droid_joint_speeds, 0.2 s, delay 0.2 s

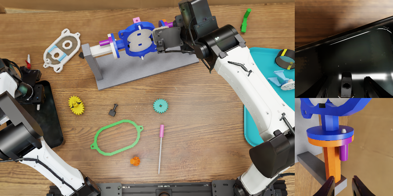R joints 25 105 104 -46 7 -82, 468 -51 278, 68 17 -71, 68 20 71, 21. L joints 35 123 84 -46 2 33, 347 477 17, 10 1 -99, 1 -100 0, 39. Camera 30 42 908, 33 2 -94, -2 -100 -2

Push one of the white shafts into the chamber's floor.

[0.00, 0.00, 0.00, 0.00, 0.00, 0.00, 0.78, 0.01, 0.00, 0.00, 0.00, 0.00, 0.00, 0.58]
